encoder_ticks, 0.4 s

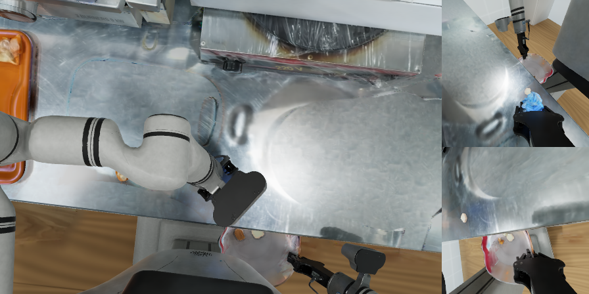R joints -51 107 -84 -113 -115 -90 157, 10 -232 -62, 9 49 -87, -15 -86 -49, 4. L joints -76 -90 138 95 85 71 -136, 186 -30 73, -23 -29 -93, -80 60 1, 37. Camera 278 15 808, -2 -4 -100, 12 -99 4
1467,3269,1094,763,735,1029,3830,4,1186,1024,3614,3133,3011,2858,500,37

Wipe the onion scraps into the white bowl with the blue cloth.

1467,3269,1094,763,735,1029,3830,0,1312,1124,3591,3266,3054,2856,439,0
